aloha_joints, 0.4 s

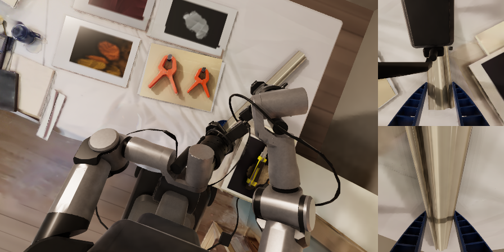R joints -67 -20 29 -53 153 -85 -36, 569 -166 21, 28 -14 -95, 42 91 0, 44. L joints -53 20 -59 -106 -161 -83 -141, 398 -85 33, 53 -30 -80, -49 -87 0, 44. Camera 360 63 762, -1 -1 -100, 35 -94 0
[-0.920, 0.350, -1.030, -1.855, -2.806, -1.446, -2.461, 0.43, -1.168, -0.349, 0.509, -0.918, 2.679, -1.475, -0.626, 0.43]

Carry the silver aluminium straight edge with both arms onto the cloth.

[-0.797, 0.699, -0.954, -2.225, -2.680, -1.367, -2.347, 0.03, -1.371, -0.487, 0.982, -1.112, 2.237, -1.562, -0.107, 0.32]
